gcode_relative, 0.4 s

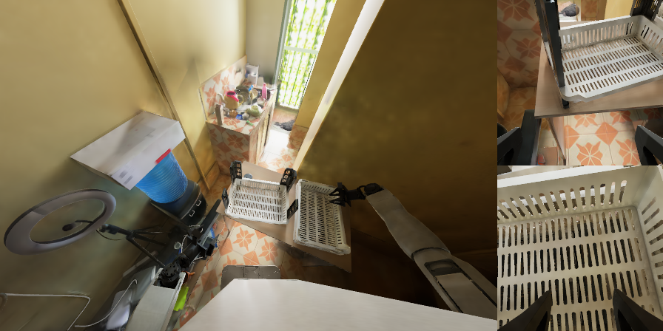R 517 -468 194, 15 62 -77, 94 -34 -9, 49. L 302 231 259, 78 -43 -45, -48 -88 0, 89. Base. Camera 160 58 993, 60 -1 -80, 1 -100 2

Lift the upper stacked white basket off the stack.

T1 G91 G1 X0.0 Y0.0 Z0.0 A0.0 B0.0 C0.0 S48.6
M100 (base) 19.5 -0.9 1.5
